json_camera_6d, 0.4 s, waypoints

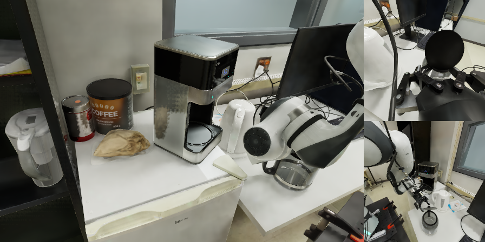R 380 90 795, 61 11 78, 73 30 -61, 88. Camera 659, 7 -84 -54
{"arm": {"position": [0.380, 0.090, 0.795], "rotation": [0.305, -0.947, -0.099, 0.731, 0.300, -0.612], "gripper": 0.088}}

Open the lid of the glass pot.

{"arm": {"position": [0.385, 0.090, 0.793], "rotation": [0.302, -0.948, -0.098, 0.733, 0.297, -0.612], "gripper": 0.088}}
